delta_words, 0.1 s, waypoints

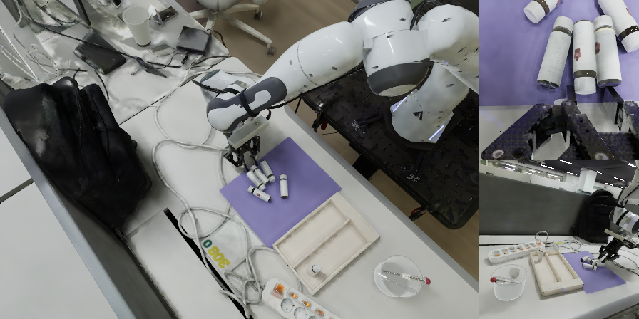R 45 1022 475, 37 81 -46, -78 0 -63, 35. Camera 1041, 1 90 44, 100 -1 0

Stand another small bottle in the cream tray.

R right 9 up 3 near 5 tipaway 0 close 35
